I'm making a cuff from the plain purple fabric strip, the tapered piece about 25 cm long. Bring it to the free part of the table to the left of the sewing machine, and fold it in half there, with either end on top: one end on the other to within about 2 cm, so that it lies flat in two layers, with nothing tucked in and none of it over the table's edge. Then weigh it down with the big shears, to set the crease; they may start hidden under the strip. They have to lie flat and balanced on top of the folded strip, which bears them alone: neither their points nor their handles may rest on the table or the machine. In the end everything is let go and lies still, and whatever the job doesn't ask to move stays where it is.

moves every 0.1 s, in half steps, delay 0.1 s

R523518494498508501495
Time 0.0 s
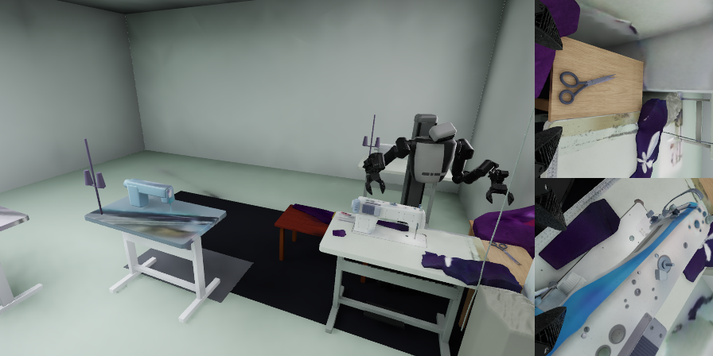C520 R702712734516583447405498468093e727690830 L894711691470558424407500537093e896702809

R547534491497518503495
R586554486497522503486e555522513
R603566480497526503488e574530507
R616570480496528501482
R620570475494528500488
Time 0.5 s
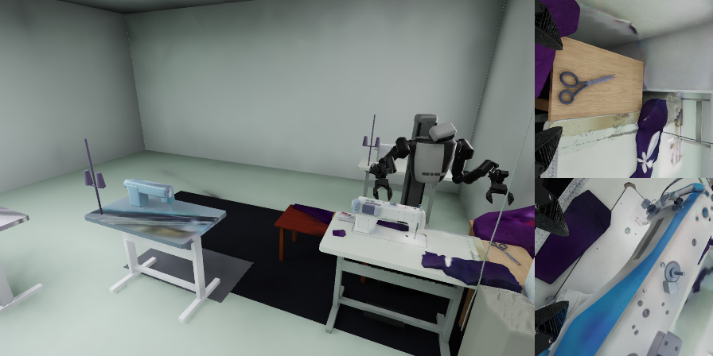C520 R715724731498582443401492491079e739695832 L894711691470558424407500537093e896702809

R618572467494528500483
R611572465494532500488
R597570463499528498487
R582570467506530504492
R587580456508534506491
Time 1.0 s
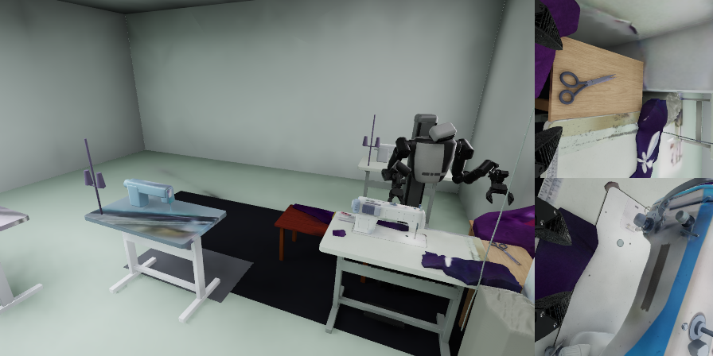C520 R736739724484579441401490513058e764700830 L894711691470558424407500537093e896702809

R592588448511540507493e483524442
R594594441513546506490e489528423
R597602438516550503493e492532406
R587594452517548501494e495528409
R572584470519542500500e499524416
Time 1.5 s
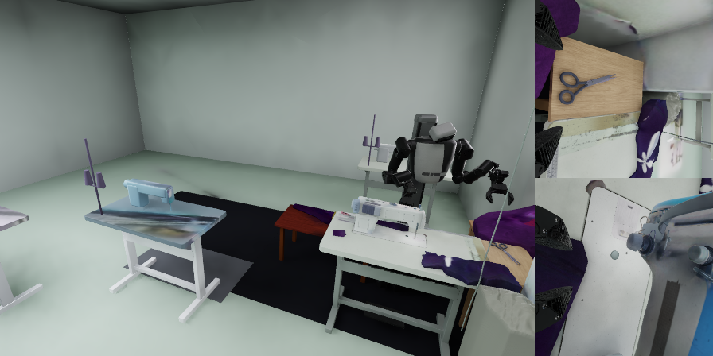C520 R747752712471579446405485529046e763703823 L894711691470558424407500537093e896702809

R549560488516528499500e499516441
R527532497508510499500e499506471
R505508496
hold
hold
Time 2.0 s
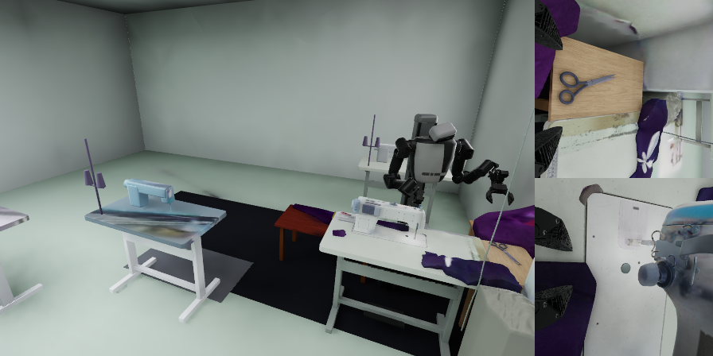C520 R755761710464583457411483542044e763705814 L894711691470558424407500537093e896702809

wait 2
R500502500
R500504500
R498506501
R498506501e463500496
R498506501e452500495
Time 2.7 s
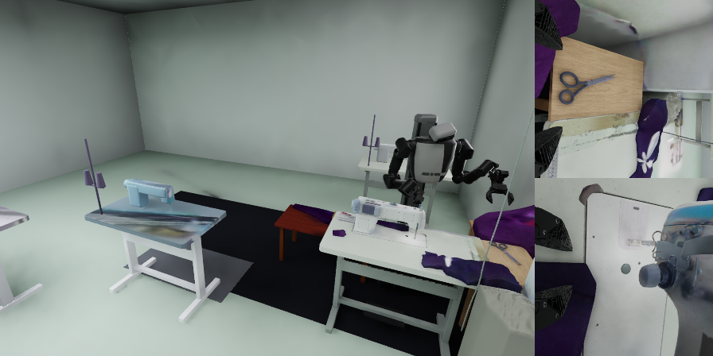C520 R755761710464583456411483542044e761705814 L894711691470558424407500537093e896702809

R494506502
R498504501
R500504500e470498493
R501506502e462498494
R498506501
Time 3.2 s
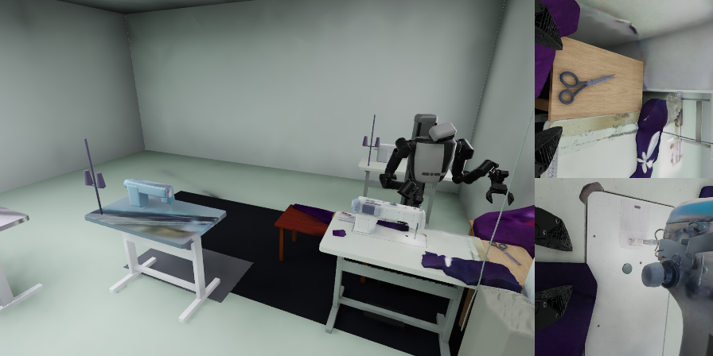C520 R755763710464583457411484542044e753705814 L894711691470558424407500537093e896702809

R500506500
R500506500
R500506500e475496494
R501504502e470496491
R498504501
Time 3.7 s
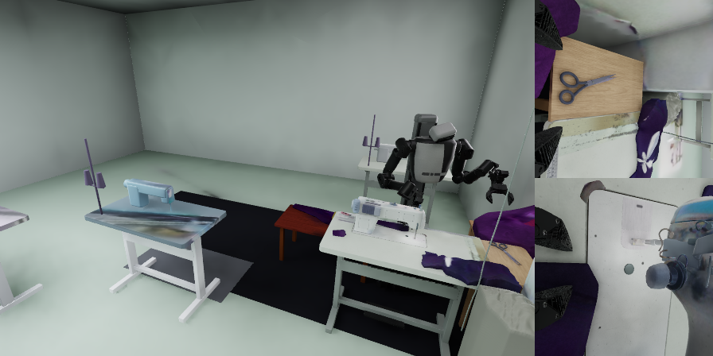C520 R755764710464583457411483542044e749704813 L894711691470558424407500537093e896702809

R500506500
R500506500
R500506500
R500506500e483498493
R500500500
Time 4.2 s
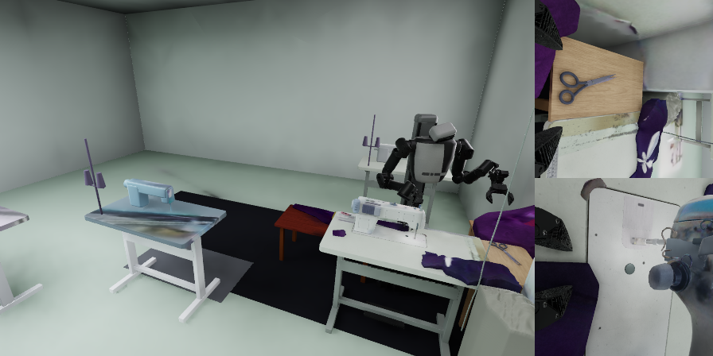C520 R754765710464582456411483542044e747704813 L894711691470558424407500537093e896702809

R500500500
hold
hold
R501502502500500500460
R501502502500500500460
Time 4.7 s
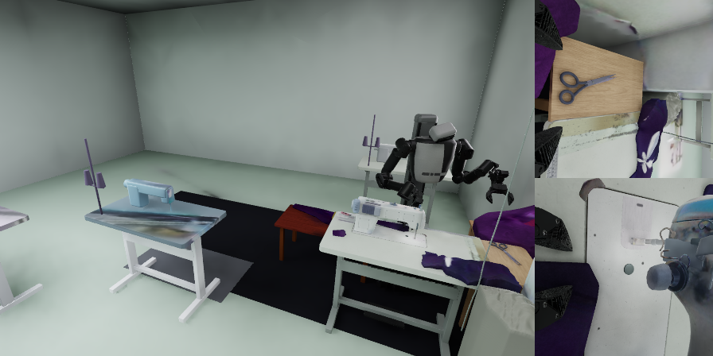C520 R754765709463582456411483542040e745704812 L894711691470558424407500537093e896702809

R505502503499500498465
R501508508502500499483
R499508509502500499492
R501508508502500499492
R501508508503500501492
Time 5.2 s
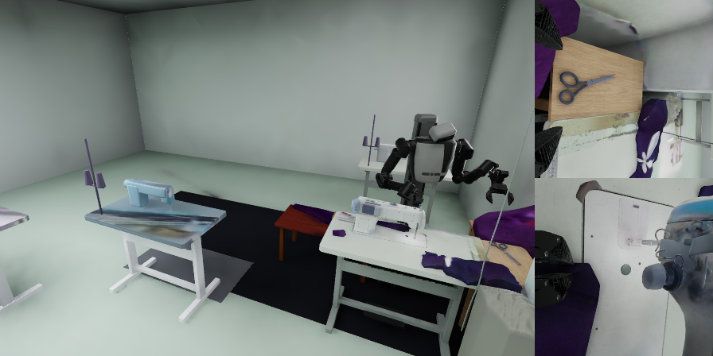C520 R754764708464582455411484543009e745704812 L894711691470558424407500537093e896702809

R501508508
R501508508
R500508506
R500508506
R500508506
R500508506
R500508506
R500508506
R506494504504500499492
R509480503
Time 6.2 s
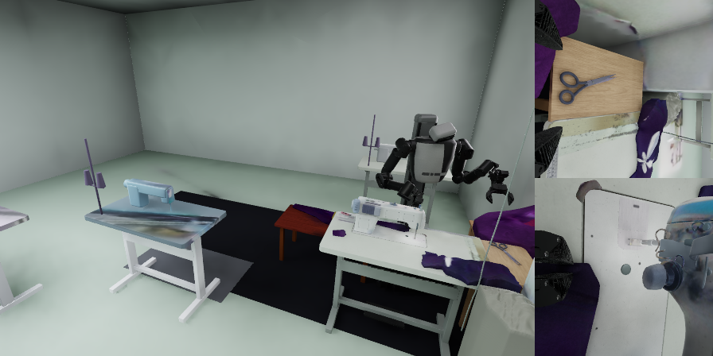C520 R754764709463582456411483543009e746704811 L894711691470558424407500537093e896702809

R537468484502502493492
R556460467500504487492
R582468454497504478492 L496514487502498499500
R589480449494506475492 L492526475504496499500
R594484446494506475492 L485540461508496499491e510506461
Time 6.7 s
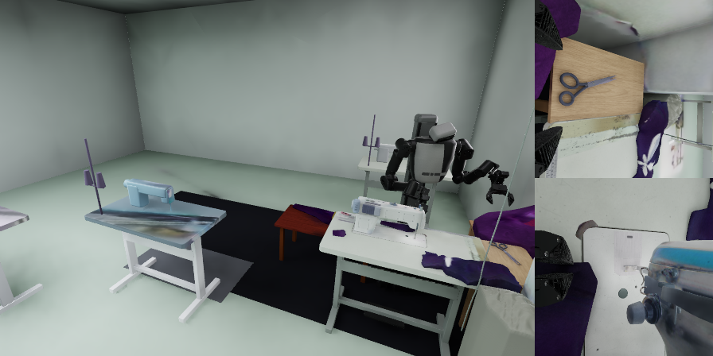C520 R768757703472586457411493545009e754706804 L893713689472558424406501535093e896703807

R597486444496506474492e527502449 L484548451510494499491e510508448
R596486439497506478492e525500437 L480552446509494497487
R590486434497504486492 L476552447510494499491
R594484429497506484492 L476552447510494499490
R591486425497506484492e502486411 L478550446510494499493
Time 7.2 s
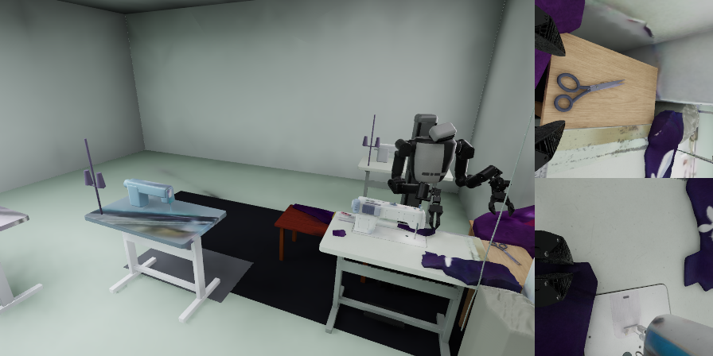C520 R792754688486589456414512550009e764706790 L890726677478565428404500529079e896705795

R587486425498504488492e495478403 L479552448510494499489
R582486424499504490492 L480552446510494499492
R584486424496504489492 L478552446510494499489
R589486424496504487492 L480552446508492499493
R587484427498504488492e501438388 L478552446508492499490
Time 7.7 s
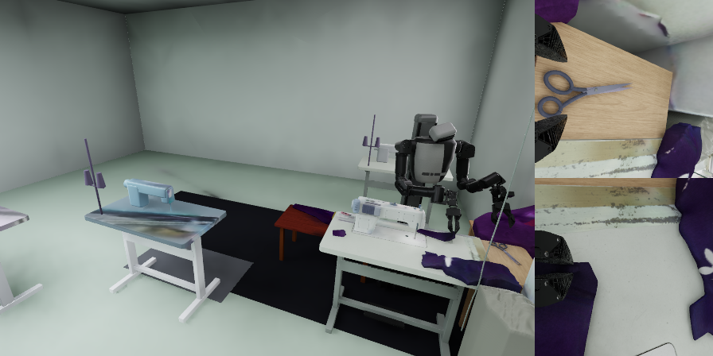C520 R814752669496589455420524555009e765699766 L886739663484572432402499522066e890706780

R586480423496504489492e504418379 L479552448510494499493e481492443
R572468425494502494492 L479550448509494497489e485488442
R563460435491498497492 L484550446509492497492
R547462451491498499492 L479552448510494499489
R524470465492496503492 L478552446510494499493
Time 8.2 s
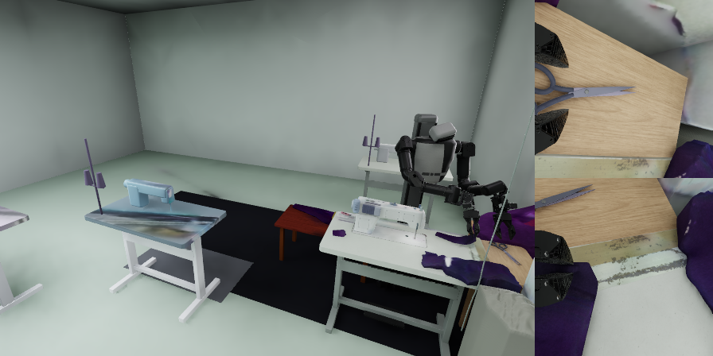C520 R836747654506589454427535558009e767679741 L882753650491578438401500515052e883704767

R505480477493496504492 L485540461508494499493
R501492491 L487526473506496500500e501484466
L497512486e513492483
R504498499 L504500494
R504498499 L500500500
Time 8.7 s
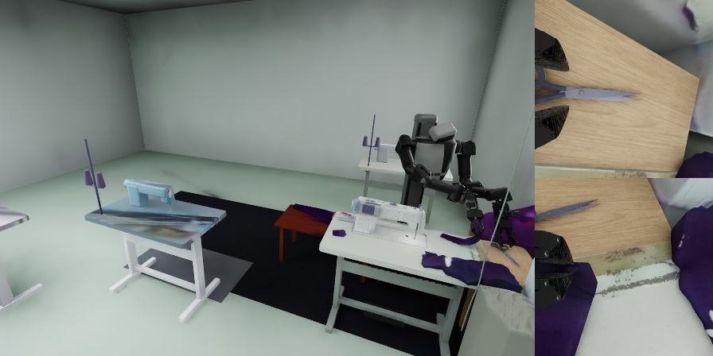C520 R837744650506587451425536556009e767668733 L880760643493581442401500511044e880700757

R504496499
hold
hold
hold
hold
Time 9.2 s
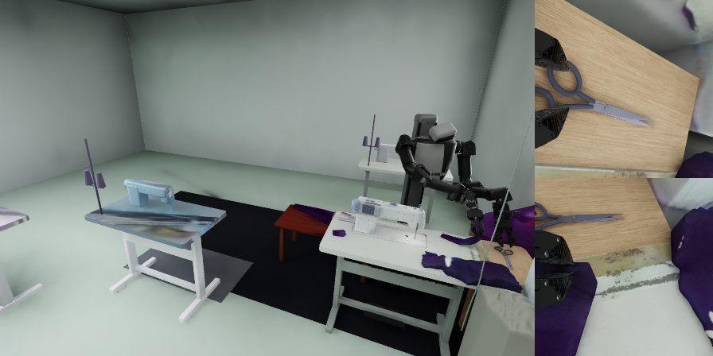C520 R837743650506587451425536556009e767668732 L879760643493581442401500511044e881700757

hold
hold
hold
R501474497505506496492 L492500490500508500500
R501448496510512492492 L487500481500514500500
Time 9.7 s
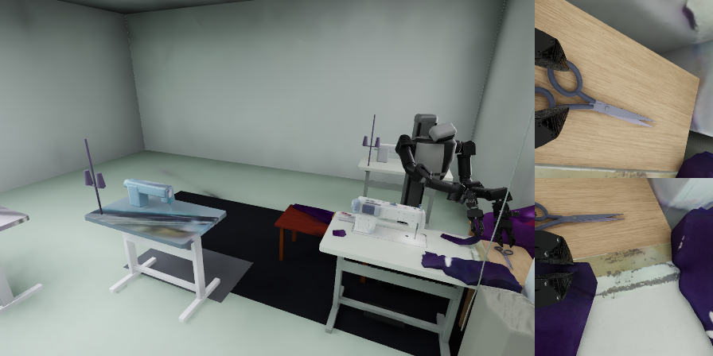C520 R837743650506587452426536556009e767667732 L879760643493581442401500513044e881699756

R487422511514522497492 L484498470500522500500
R473416534519530506492 L479498463500526500500
R464438556513528508492 L480498460499526498500
R451458567504526511492 L479500461499528498500e542462454
R445506582496524508492 L480506466501526497500e536462456
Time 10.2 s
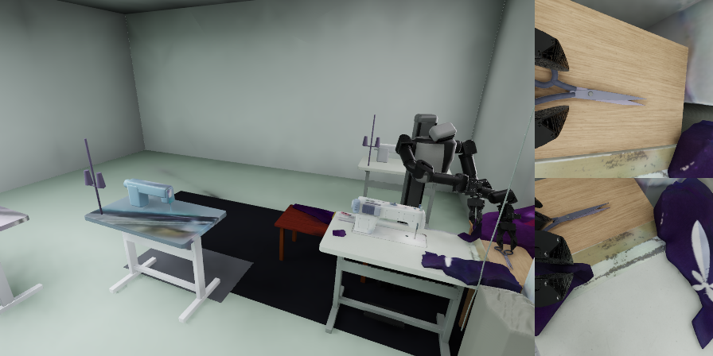C520 R831726659493593463441527576009e765661729 L873760634479580444406499533044e888694749

R446532579488520502492 L494508470501522496500
R449564580484518497492e458536518 L492510484500512500500
R454576570477518493492e470542523 L501510496
R459588560475514496492 L501508502
R462600557478512497492
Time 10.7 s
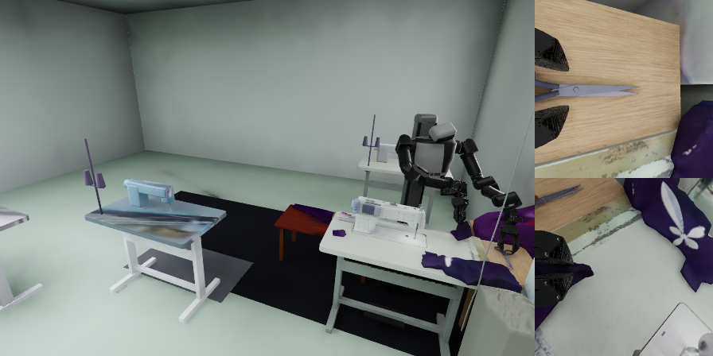C520 R818736675487585449458542580009e757669734 L871762630474581447410500544044e892689743

R469592546482510497492
R476584535487508498492
R488558521489508497492e502570565
R489546518496506499492e502562563
R487530513
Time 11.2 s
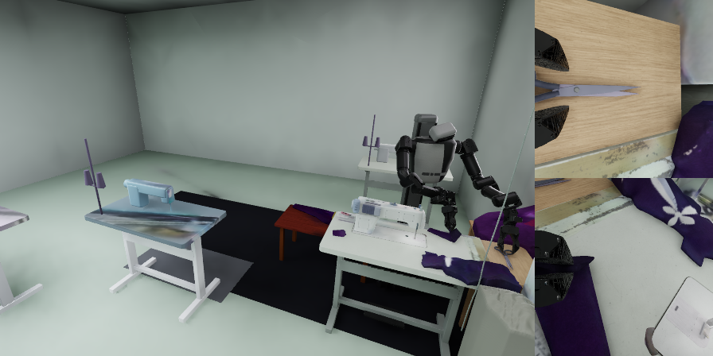C520 R813753682486576436465556575009e757685746 L871762630474581447410500544044e892689743

R491512503 Le508494497
R497502497 Le509494497
R497502499 L508498497
hold
hold
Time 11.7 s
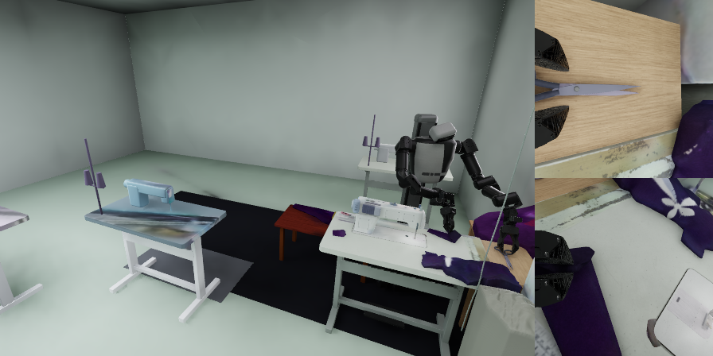C520 R812756683485576437467556576009e757689750 L871762630473581447411500545044e893688742

hold
hold
hold
hold
hold
R506482492504496501492 L503484508
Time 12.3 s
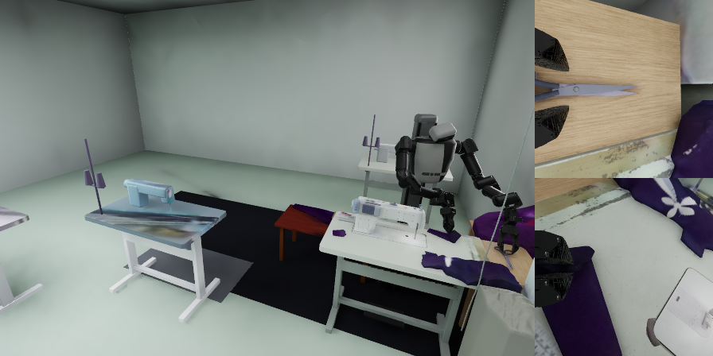C520 R812756683485576437467556576009e757688749 L871762630473581447410500545044e894689743

R513466483508490499492 L505468515
R520440464510484499492e474472473 L489462550493506504494
R523432461513482502492e475464468 L472466587486512509494
R529432448513482502492 L460484621483518512489
R537440441513480502492 L453490632479520513491
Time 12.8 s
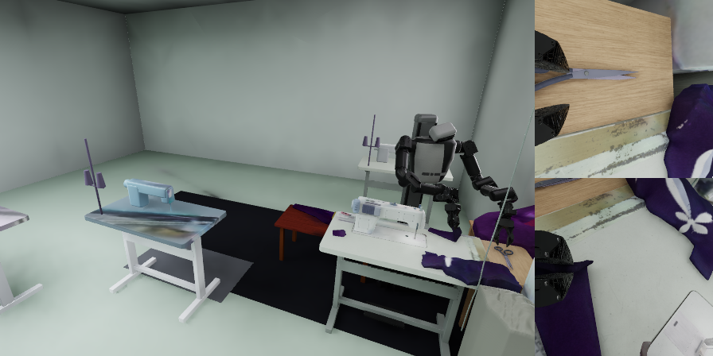C520 R817746678491583445456546577009e753682744 L867754642467576444413499550039e900695757

R541456432513480500492 L445496634477520514486
R544472429513478502492 L441500633478520516489
R537494435509482501492 L429506623484522514486
R532506437504488501492 L419512611487522513490
R520514460505492503492 L403514587491522509488
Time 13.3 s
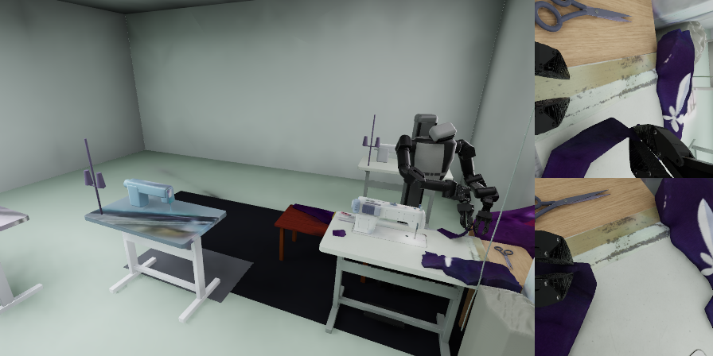C520 R828741663499589455440536572009e757673736 L850752672446558438425500566021e907701791

R511508471503494501492 L392524576494522508491
R505504484 L384520557493522511492e466512520
R499500492 L385526553494522508495e461514509
R501498497 L394522531497512505500
Re499488492 L404516511
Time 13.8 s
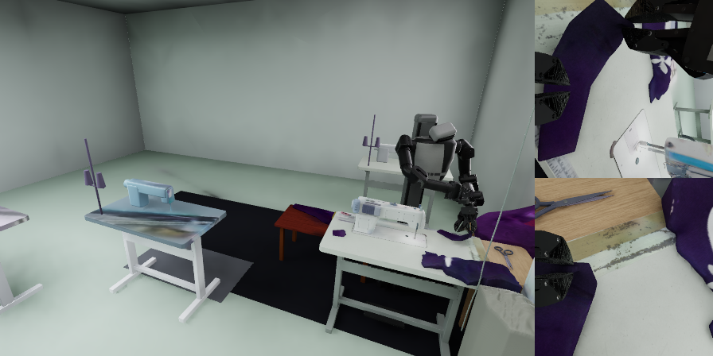C520 R830743659500590457437534570009e762671734 L823757687432549446438501578006e902703799

Re499486492 L430506500
R499496496 L452504501
L478504499
L492502501e506500492
Le510498492
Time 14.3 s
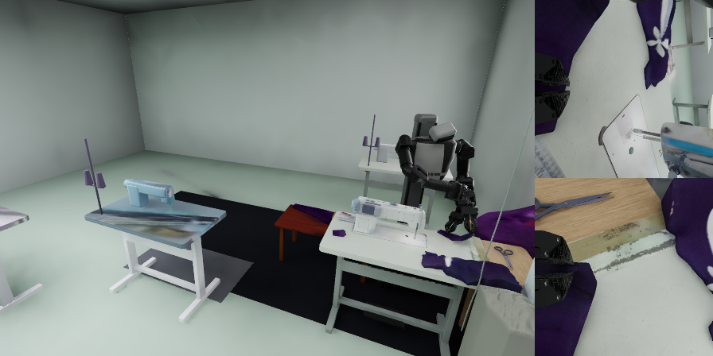C520 R830743658500590456437534570009e762670734 L810759688431548446439500579005e895705796

hold
hold
hold
hold
hold
R506500492494496500492 L497500492
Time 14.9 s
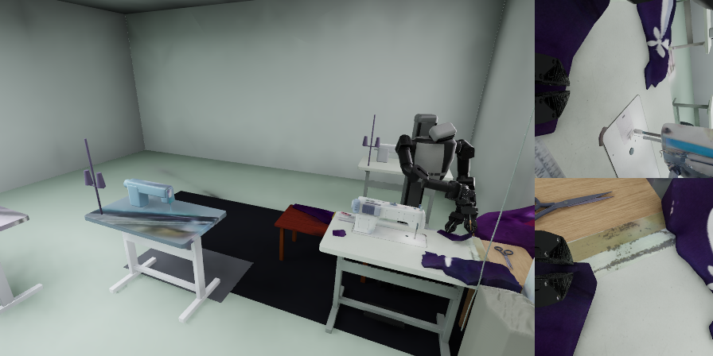C520 R830743658500590456437534570009e761670734 L810759688431548446439500579005e896705795

R511500484487492498492 L497502484
R518504477483486499492 L494502477
R521508474481484500492 L493502473
R522506470480484498492 L492500477e506500468
R524506471480482498492 L494498483e510498473
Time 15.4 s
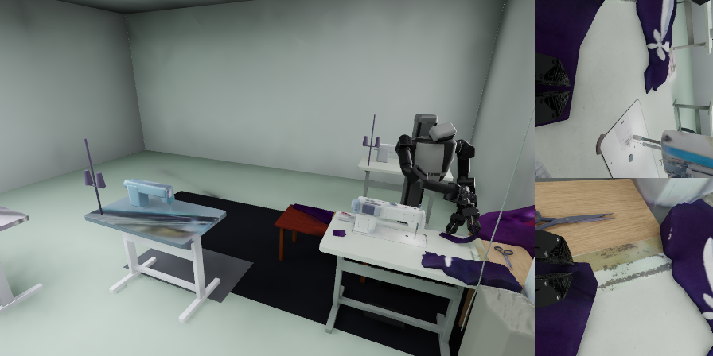C520 R835742652507582444431545557009e761671734 L809760683431549446438500579005e894705792

R514506479485486501492 L499500492
R506508487490492501492
R502506493494496502492
R500506500
hold
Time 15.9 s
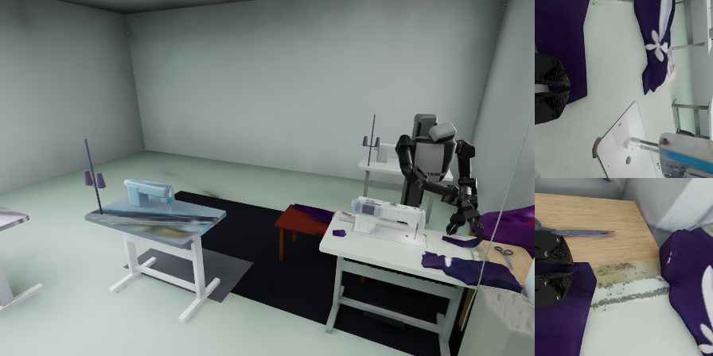C520 R838743648512576436427550546009e761672735 L809759682431549446439500579005e895705789

hold
hold
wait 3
L499504498
L499508496499500503500
L498508494
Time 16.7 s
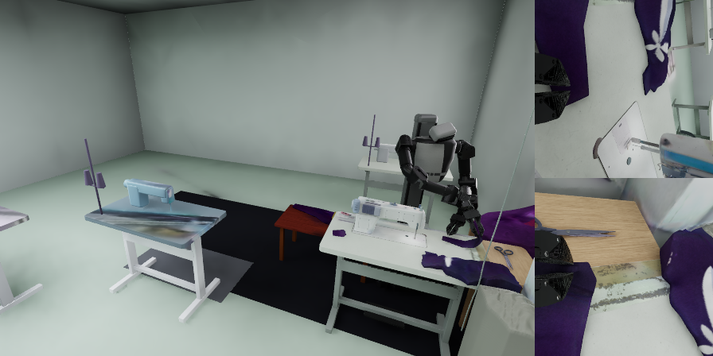C520 R838743648512576436427550546009e761672735 L809760681431548446439500579005e895705788

L499506496
L499504496
L497508499e511496490
L498512501499502503500e511496488
L500508500
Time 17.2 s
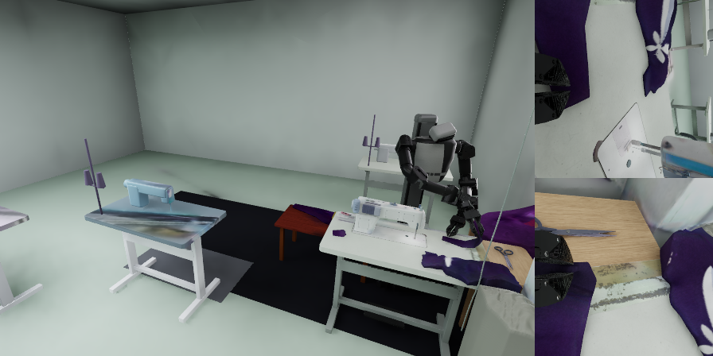C520 R838743648512576436427550546009e761672735 L809762680430547446439500579005e896705787

L501510502
L498508501
L499510503
L499506503
L499508503
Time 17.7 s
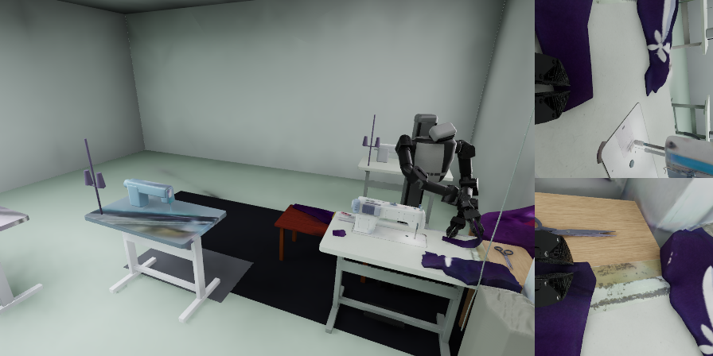C520 R838743648512576436427550546009e761672735 L809764680430546446439500579005e896705786

L499512503
L499516503e508498491
L500500500500500500500
L500500500
hold
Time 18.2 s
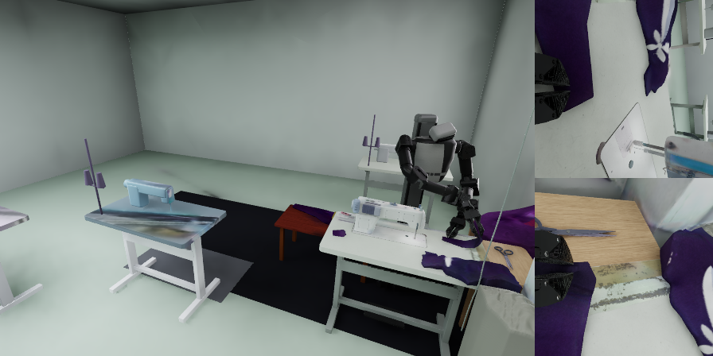C520 R838743648512576436427550546009e761672735 L808764680429545446439500579005e897705785

hold
R491484509499502503492
R481466519498504507492
R468450532495504510492
R461442540495504510492
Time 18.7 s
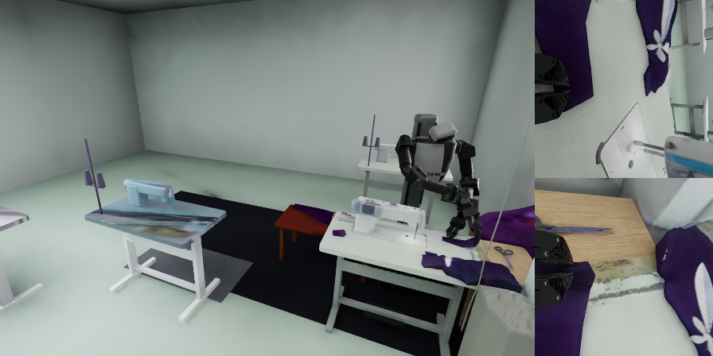C520 R835739651508576436426548547009e758671735 L808764680429545446439500579005e897705785

R454456551
R449464555e426508518
R442486559499498498492e422520530
R443504563
R442522561499500496492
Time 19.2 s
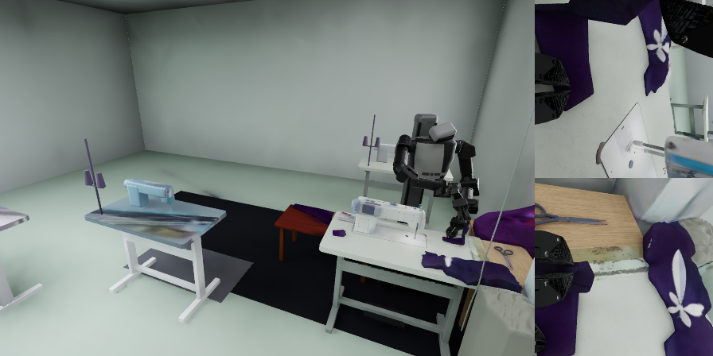C520 R821730664505575434425546547009e742671738 L808764680429546446439500579005e897705785

R446534560496500495492
R452552558496500495492
R456560552496500495492
R468554538
R481542525e484526535
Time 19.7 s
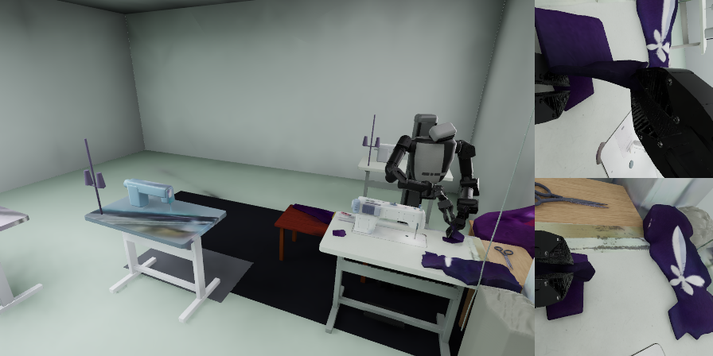C520 R809740676507571430427551545009e729676748 L808764680429546446439500579005e897705785

R496520512e493518523
R496512508
R501504504
R501504504
R501504504
